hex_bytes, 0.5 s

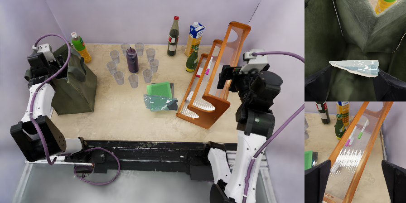R 311 522 391, 5 24 97, 100 -9 -3, 90. L -476 685 529, -30 52 80, 94 0 35, 69. Camera 890, 0 89 46, 100 0 0

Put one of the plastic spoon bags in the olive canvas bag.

8008008008008008000007FF7F37F9800800800404
